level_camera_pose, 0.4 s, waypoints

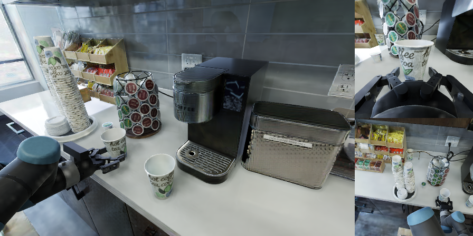R -250 422 511, 51 24 83, 85 0 -52, 85. Camera 457, -2 48 88, 100 3 0
R437605378551524583585500448085

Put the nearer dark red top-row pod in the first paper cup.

R435592373550521584586494450085
